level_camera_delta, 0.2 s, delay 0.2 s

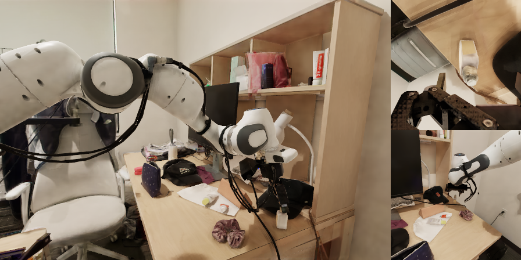R 305 343 611, 32 95 -4, 18 -1 98, 87. Camera 418, 0 14 99, 100 -2 0

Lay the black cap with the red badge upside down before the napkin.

R480454527525514503501
